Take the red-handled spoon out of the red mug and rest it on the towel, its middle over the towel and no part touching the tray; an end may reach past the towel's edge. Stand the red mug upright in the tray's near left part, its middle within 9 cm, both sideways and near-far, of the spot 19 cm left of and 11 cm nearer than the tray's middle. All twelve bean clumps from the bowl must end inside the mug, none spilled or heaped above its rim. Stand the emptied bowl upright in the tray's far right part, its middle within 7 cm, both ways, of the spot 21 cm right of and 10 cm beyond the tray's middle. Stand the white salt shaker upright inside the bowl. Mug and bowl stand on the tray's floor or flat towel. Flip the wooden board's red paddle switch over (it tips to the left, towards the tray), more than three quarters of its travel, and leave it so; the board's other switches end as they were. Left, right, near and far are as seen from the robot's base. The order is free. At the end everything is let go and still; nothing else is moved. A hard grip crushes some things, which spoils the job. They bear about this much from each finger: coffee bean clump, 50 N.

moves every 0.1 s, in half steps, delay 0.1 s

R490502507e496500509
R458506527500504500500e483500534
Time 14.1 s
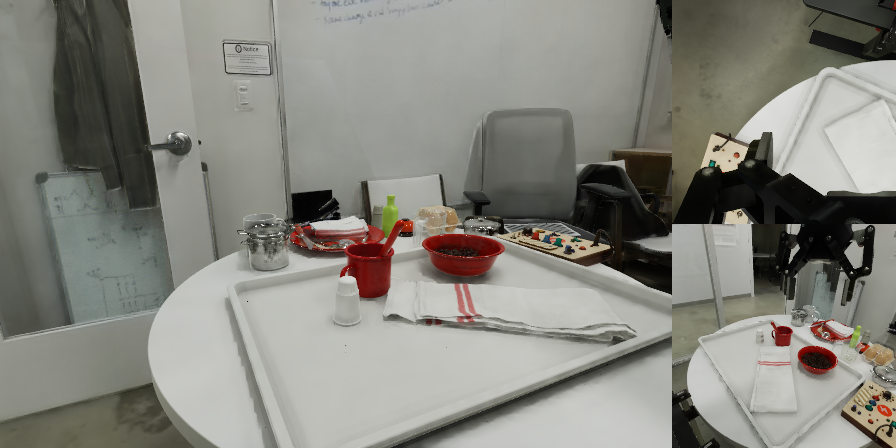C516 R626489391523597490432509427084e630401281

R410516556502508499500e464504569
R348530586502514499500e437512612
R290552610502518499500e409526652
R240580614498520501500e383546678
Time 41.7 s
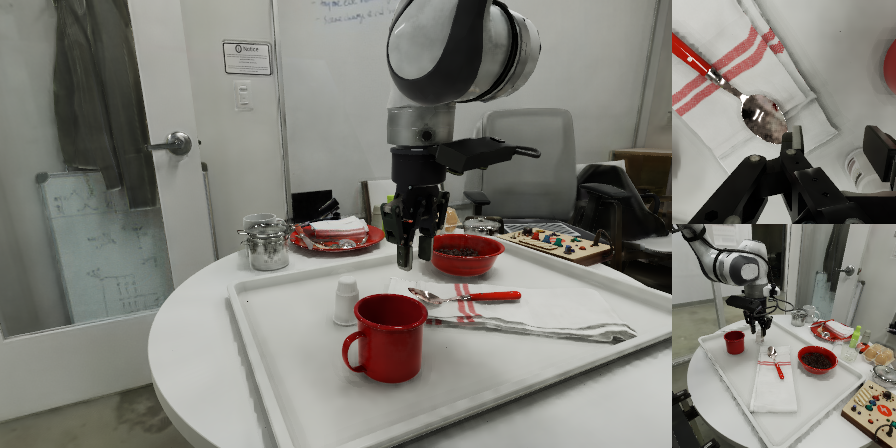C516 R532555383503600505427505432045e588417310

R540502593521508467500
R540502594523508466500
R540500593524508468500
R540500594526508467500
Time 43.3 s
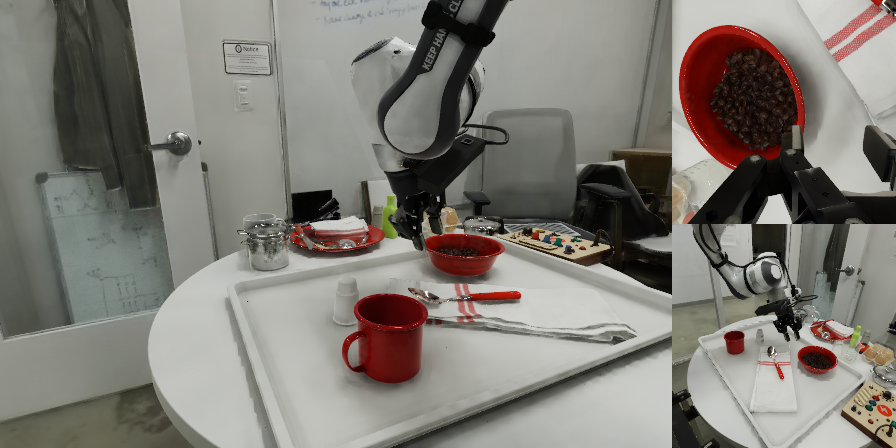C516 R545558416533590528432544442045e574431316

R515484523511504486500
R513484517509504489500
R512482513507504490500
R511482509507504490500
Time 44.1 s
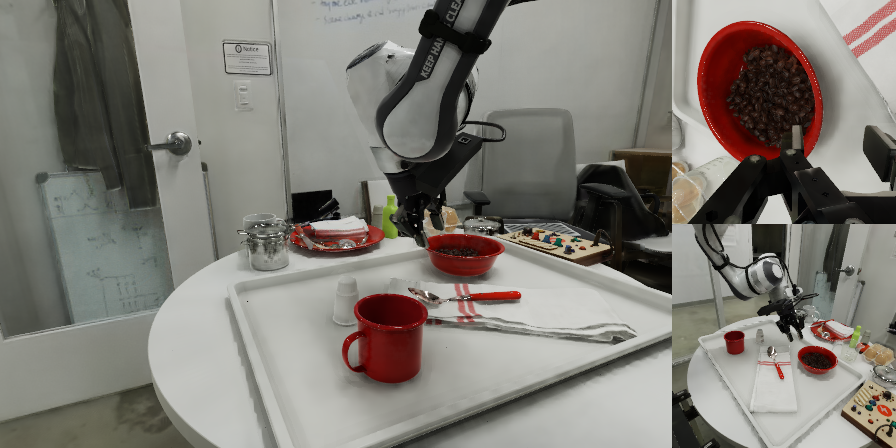C516 R546557419538587531433549444045e572432315

R502496501
hold
hold
hold
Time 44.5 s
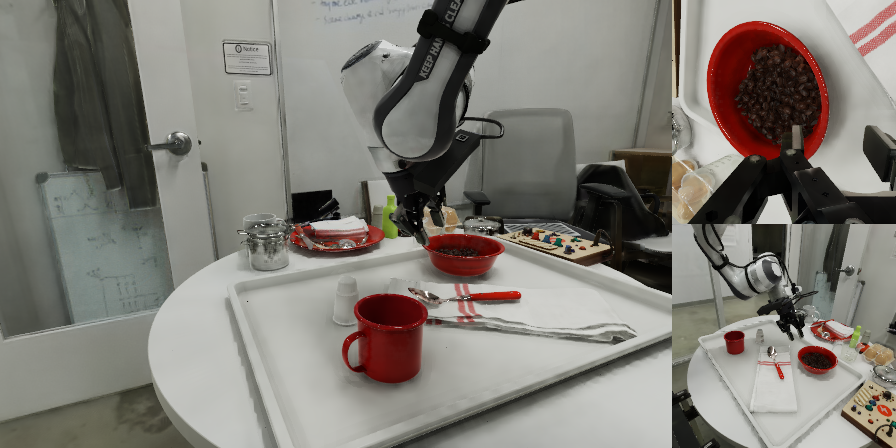C516 R547556419540586532434551446045e572432315

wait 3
R506516507
R514532513
R521552523
R526568532
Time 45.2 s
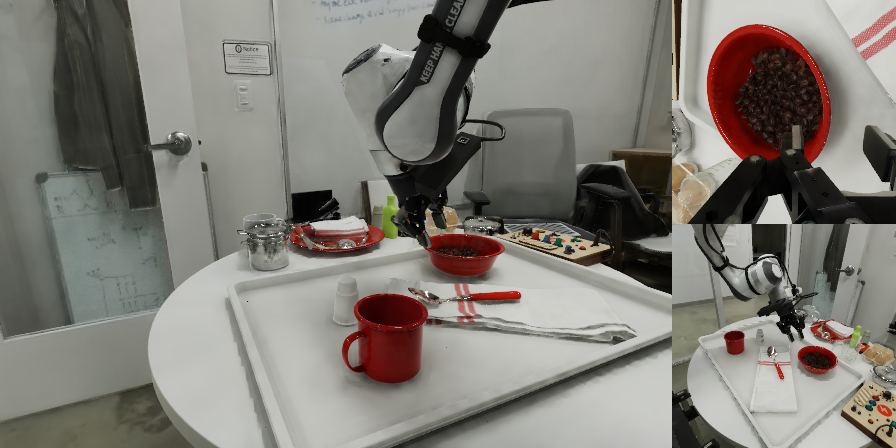C516 R548557419541585532434552446045e571433315

R524570533
R519568530
R513556523500498506500
R505546517500498506500
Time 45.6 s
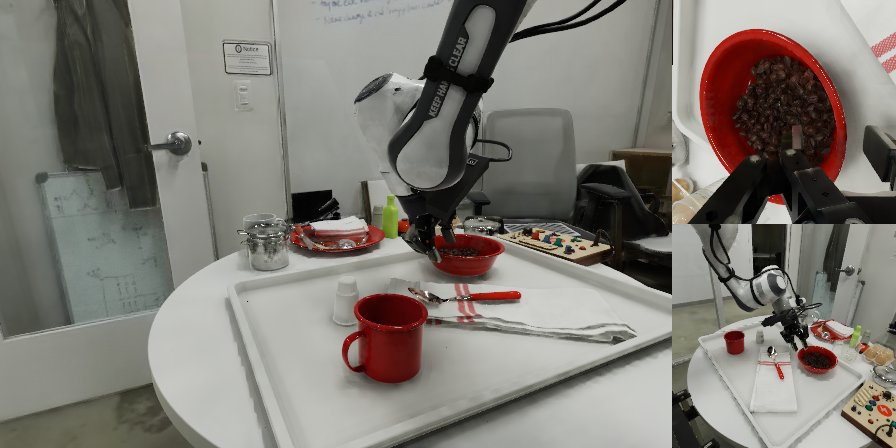C516 R554566422542585532435553446045e569438319

R497530511498500509500
R492518507498500509500
R487510506498500509500
R487508504498500509500
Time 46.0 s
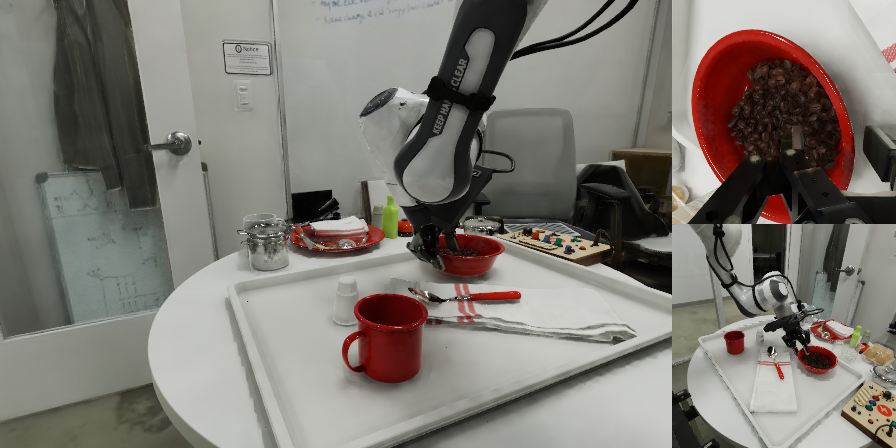C516 R556570424543584532435553446045e569441321

R487508504498500509500
R488510501498500509500
R492508500498500507460
R496506499499500504460
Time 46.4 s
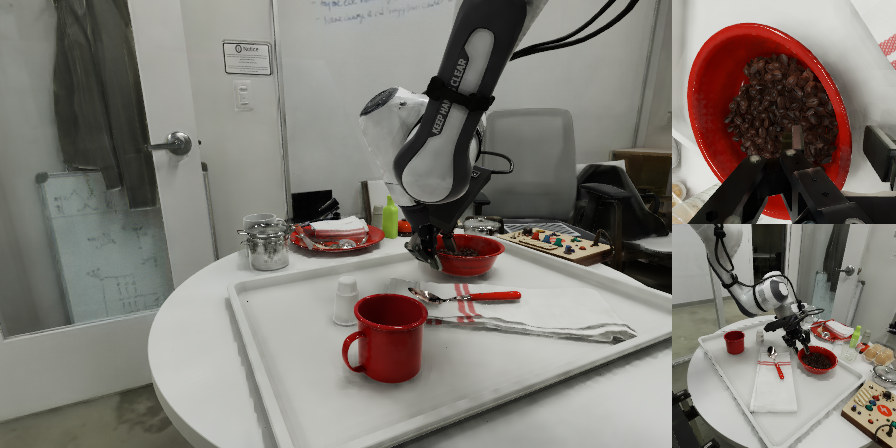C516 R554571424541585532434552446042e569441321

R498504499499500502460
R498502499499500502467
R497500497498500501476
R499500498500498500485
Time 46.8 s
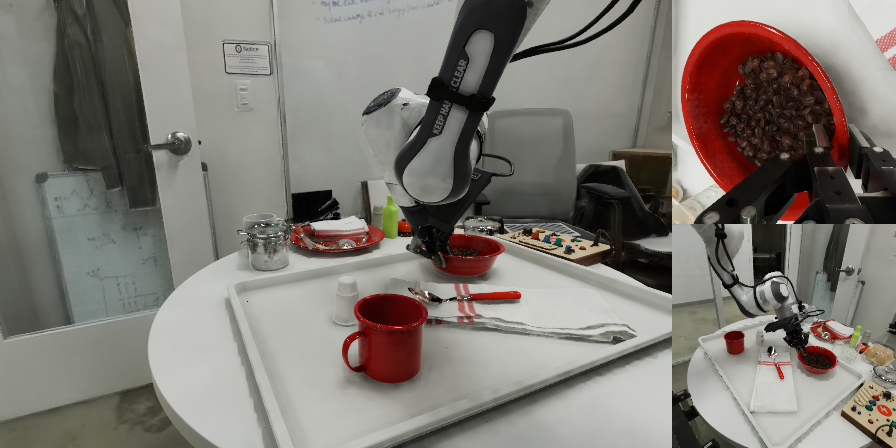C516 R554571424539586532433551446011e569441322

R502482499500498500493
R502464499500498500493
R502446499500498500493
R502430499
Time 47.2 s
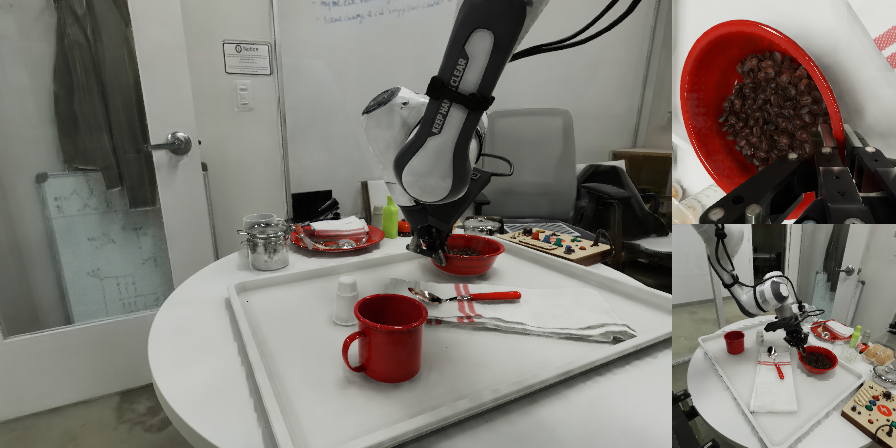C516 R553571424539586532433551446007e570441322

R507428496
R512430492
R517446487
R518462484496500495493
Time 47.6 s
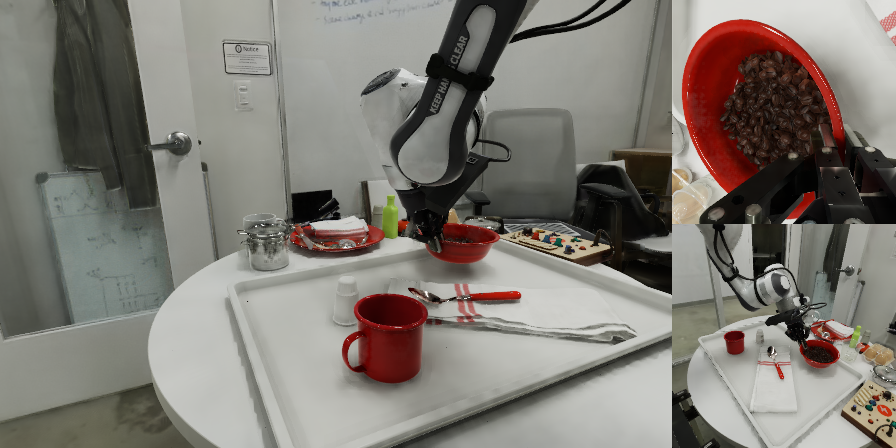C516 R551564426537587533432550446007e571438321

R520472482496500493493
R520478484498500492493
R518478484498500494493
R516478485
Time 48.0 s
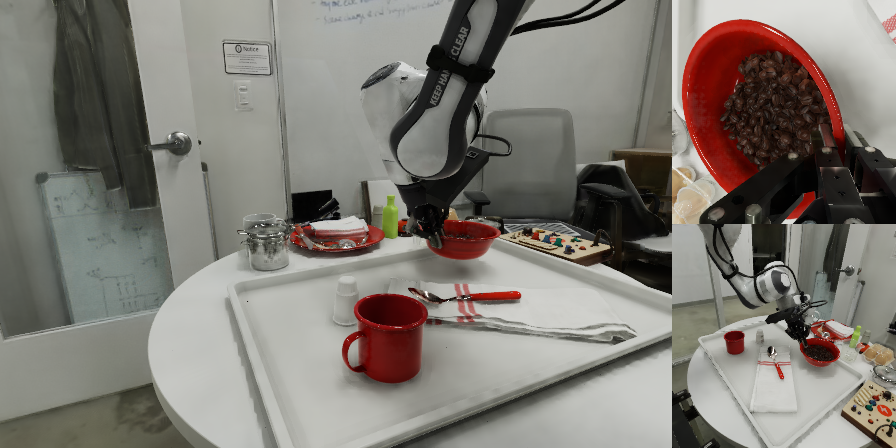C516 R552563426537587533432550446007e572436320

R515478487
R512480490
R507488494
R503494497
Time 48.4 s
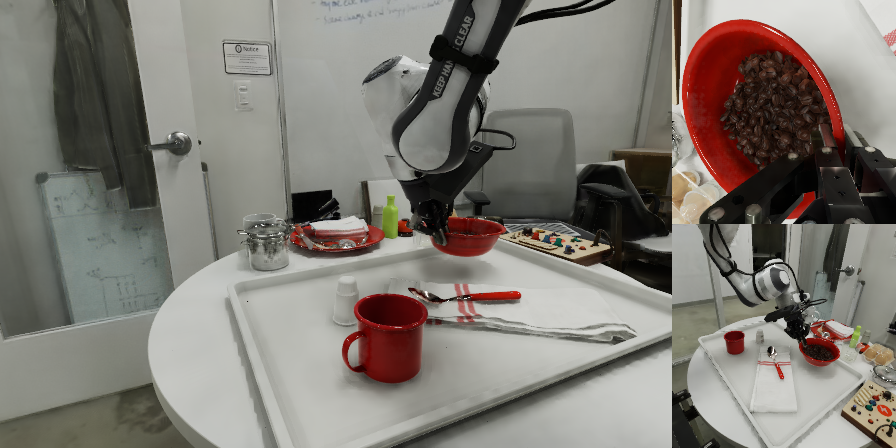C516 R554560424539587532433550445007e573435319

hold
R501502504
R500504506
R498502507
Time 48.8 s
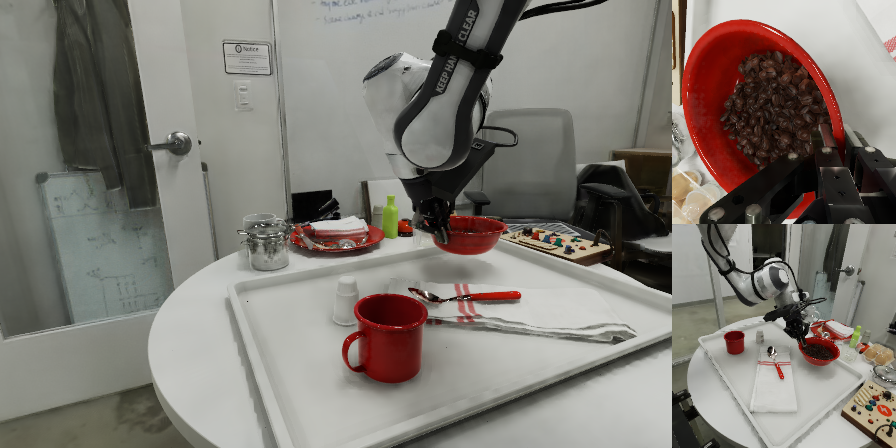C516 R554559423539586532434551445007e573433318

R497502505
R497504505
R497504505
R497504505
R497504505
R487486491496502507493
R479470477489502514493
R463458452485502519493
R453450431480502525493
R449446413476500526493
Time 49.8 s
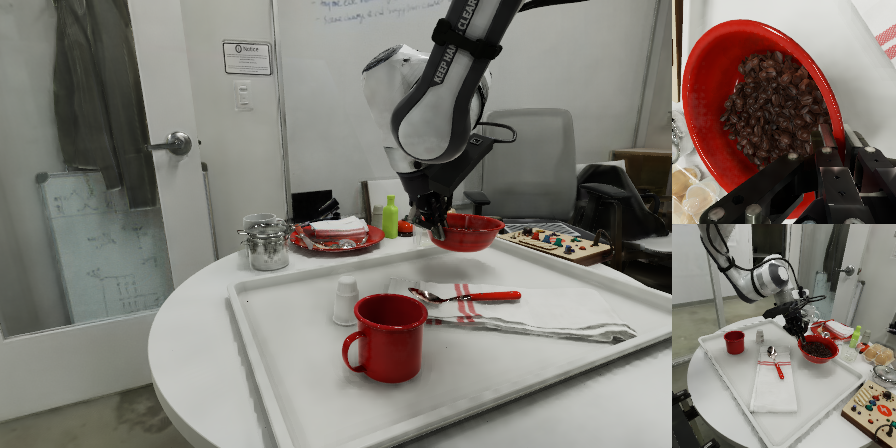C516 R551557422536588531431547445007e575431318

R462458421479498521493
R465460416478498519493
R463464411478498519493
R457462404479498521493
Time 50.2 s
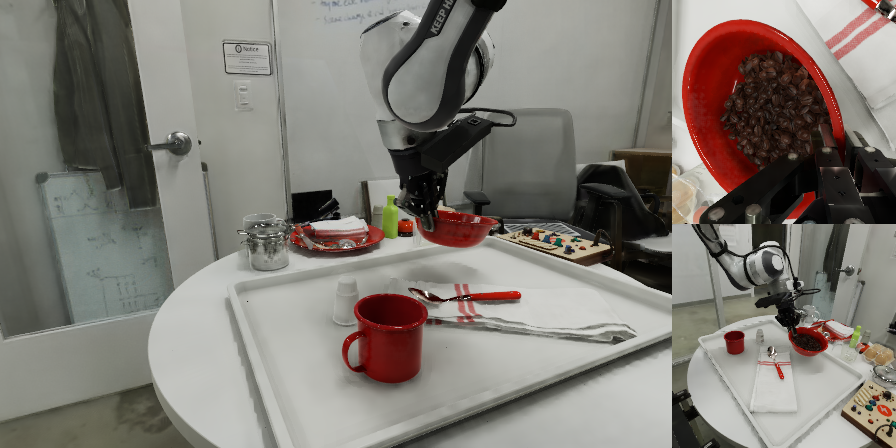C516 R544550412528593524427537442007e580424314

R465468416480498518493
R464464415480498518493
R462462413481498520493
R456458407479498521493
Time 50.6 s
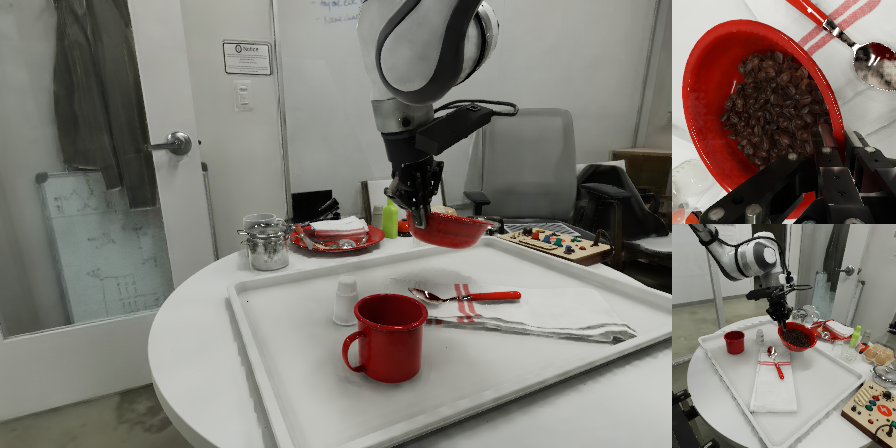C516 R538546404522596520425529440007e584420311

R466464418482498518493
R465462416482498518493
R462460413481498520493
R455458405479496521493
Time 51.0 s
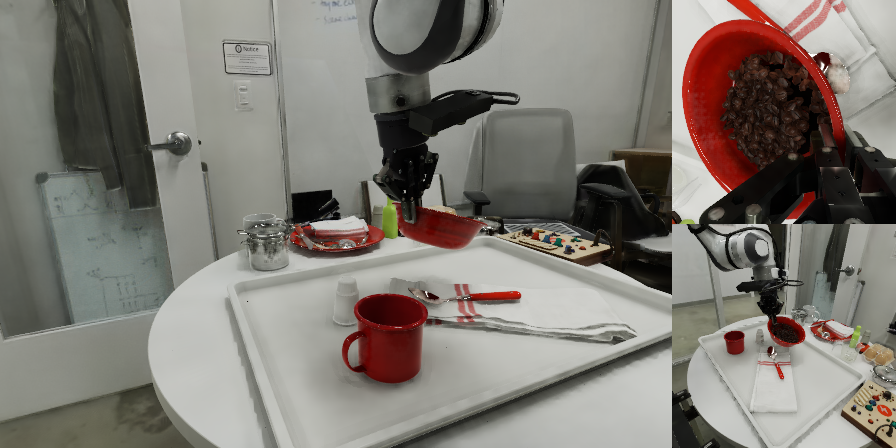C516 R532541395515598514423520439007e588416308

R464462419482496518493
R463460417482496518493
R463460415480498518493
R456458407481498520493
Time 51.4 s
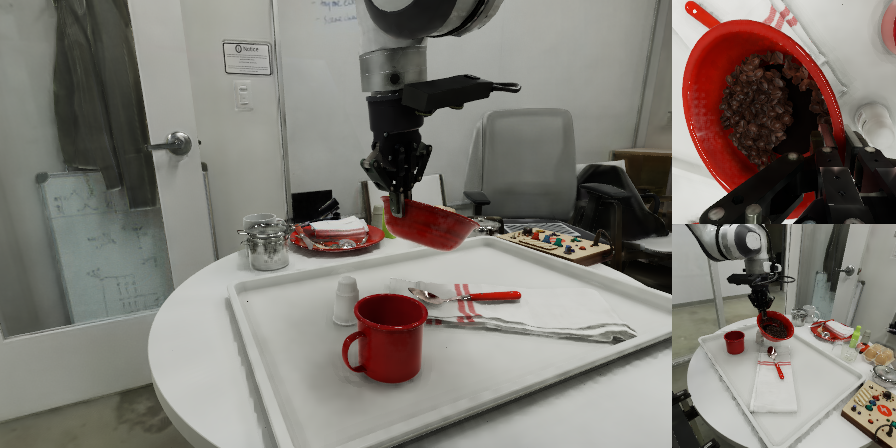C516 R526536385508599508422511438007e592413304

R464462421482496518493
R463462417482496518493
R460464414483496520493
R455462405481496522493
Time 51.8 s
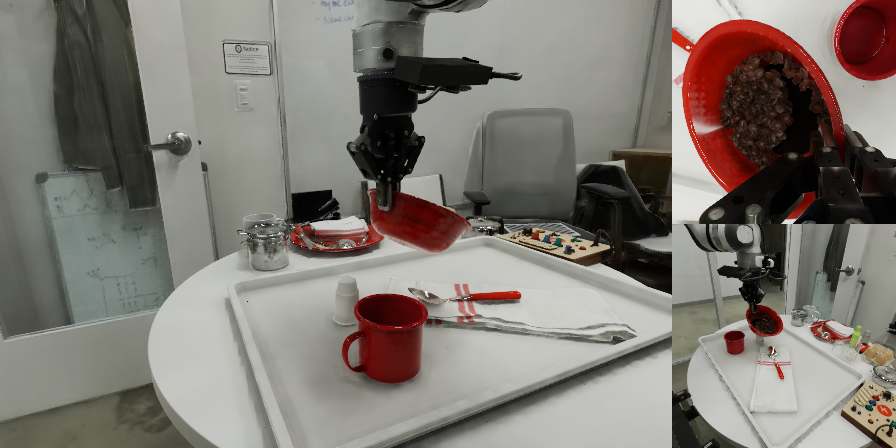C516 R519532375500600502422502437007e595410301

R463468417484496517493
R461472416484498517493
R458476412483498520493
R451480404481498520493
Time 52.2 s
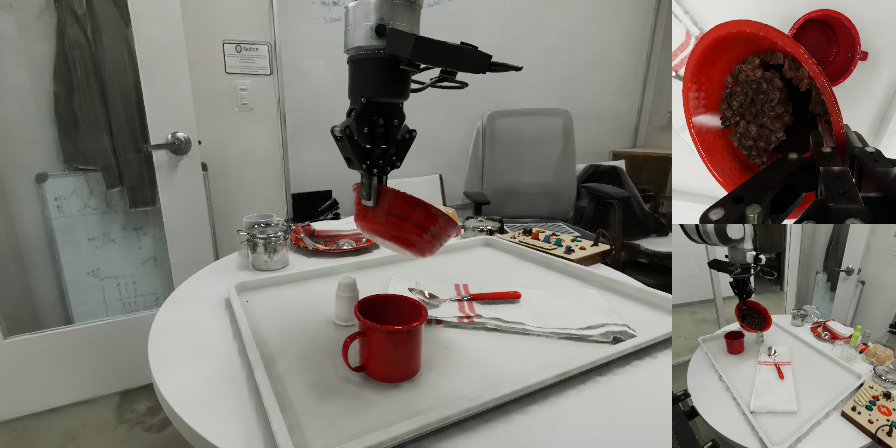C516 R513528365493600497422493437007e598408298

R459484418485496519493
R457490419487496519493
R455496417487498520493
R450500415487498520493
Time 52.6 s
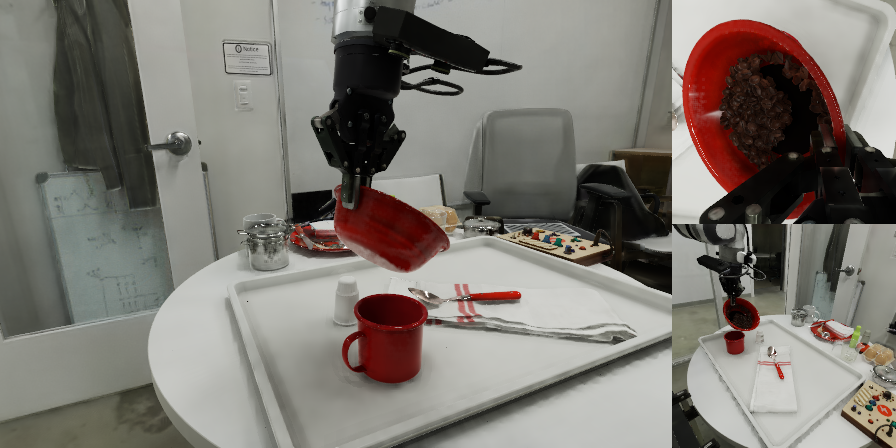C516 R507527354487599490424483438007e598407296

R458500429489498518493
R463502438491498517493
R468502449492500517493
R470504455494500516493
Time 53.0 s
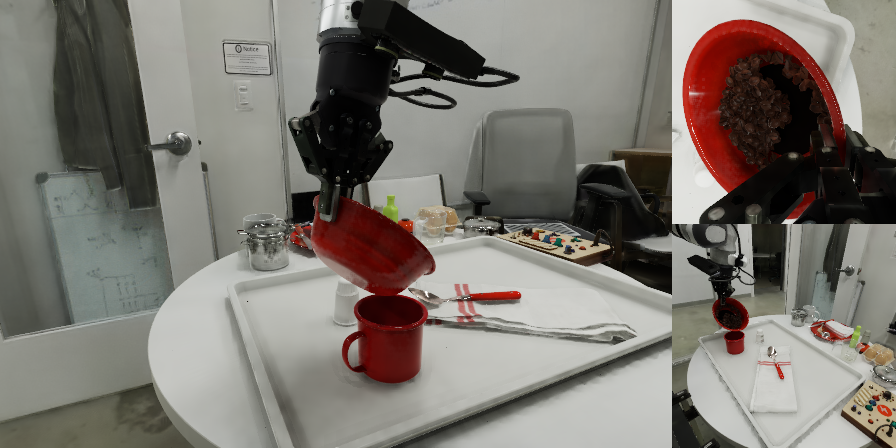C516 R501528344482597484425476438007e598407295

R474504460494500514493
R477502463496500514493
R482500474497500511493
R483500478497500511493
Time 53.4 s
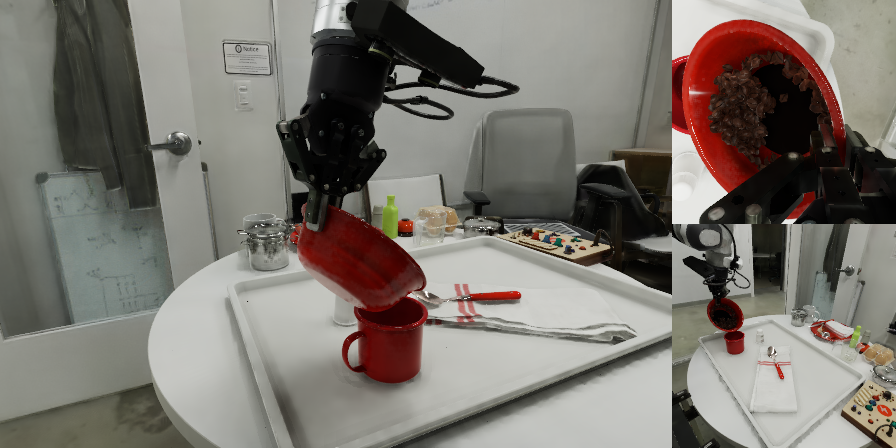C516 R498529339478596482426472439007e597407294

R483502478496500509493
R483502478496500509493
R481504477497500511493
R481504477497500511493
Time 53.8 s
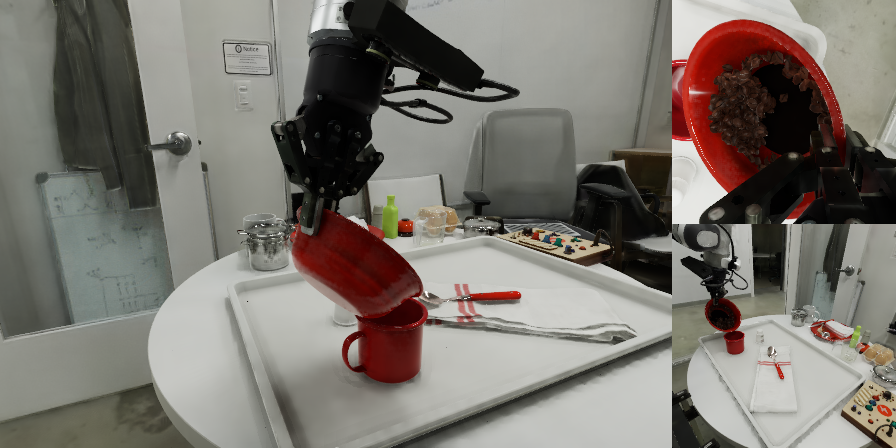C516 R497529337477596481426470439007e597407294

R482504482496500509493
R486502487498500509493
R488502493498502509493
R490502495498502509493
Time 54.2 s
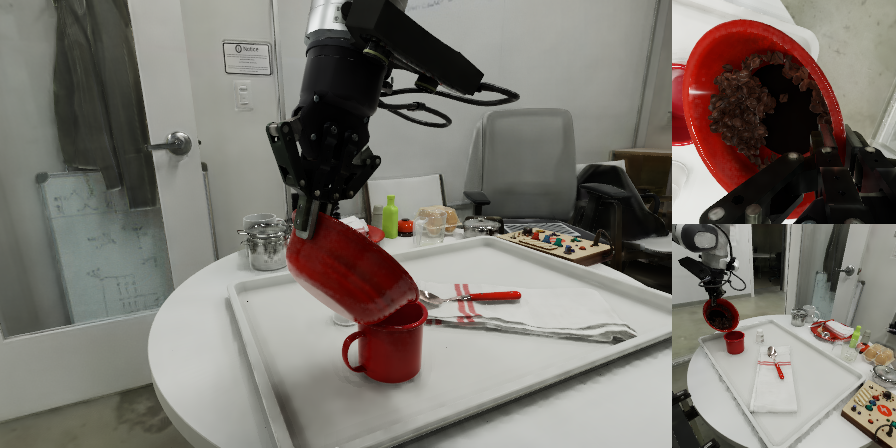C516 R496530335476595480427469439007e597407294

R490502495498500507493
R490502495498500507493
R492502494
R495502497
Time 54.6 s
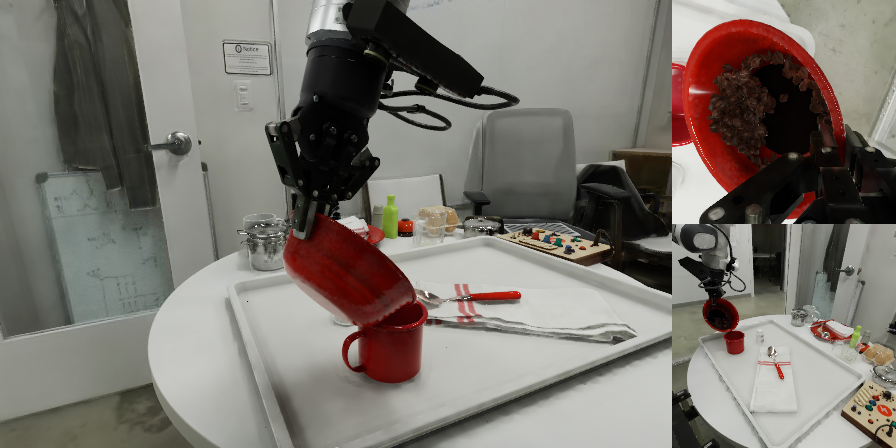C516 R495530335474594480427467440007e597407294

R498502499
hold
hold
hold
